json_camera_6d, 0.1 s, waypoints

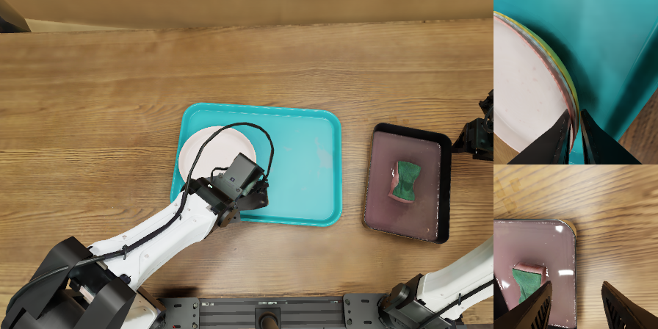R 489 -28 742, -14 27 95, 96 26 6, 45. L -55 73 765, -4 0 100, 16 99 1, 8. Camera 788, -2 -33 -95
{"right": {"position": [0.489, -0.028, 0.742], "rotation": [0.231, -0.925, 0.300, 0.963, 0.261, 0.063], "gripper": 0.045}, "left": {"position": [-0.055, 0.073, 0.765], "rotation": [0.986, -0.160, 0.041, 0.160, 0.987, 0.006], "gripper": 0.008}}

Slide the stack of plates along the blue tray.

{"right": {"position": [0.487, -0.023, 0.750], "rotation": [0.208, -0.924, 0.320, 0.966, 0.246, 0.082], "gripper": 0.044}, "left": {"position": [-0.059, 0.064, 0.779], "rotation": [0.988, -0.147, 0.053, 0.146, 0.989, 0.028], "gripper": 0.000}}
